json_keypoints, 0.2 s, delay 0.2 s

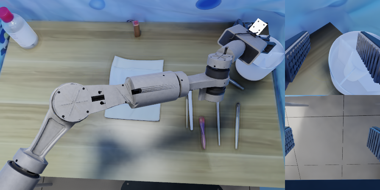R 394 -415 131, -1 2 -100, 100 -3 -1, 81. L 655 -197 164, 62 -53 -59, -65 -76 0, 55. Camera 235 92 768, 33 7 -94, 6 -100 -5
{"right": {"points": [394.6, -417.7, 250.9, 343.2, -413.6, 131.4, 443.8, -416.1, 130.4]}, "left": {"points": [581.6, -134.1, 234.1, 630.9, -225.8, 163.6, 679.9, -168.7, 163.7]}}

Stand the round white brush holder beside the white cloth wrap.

{"right": {"points": [394.8, -417.6, 251.1, 343.4, -413.5, 131.6, 444.0, -416.0, 130.7]}, "left": {"points": [587.4, -134.0, 212.2, 646.8, -214.0, 141.8, 675.8, -180.2, 141.9]}}
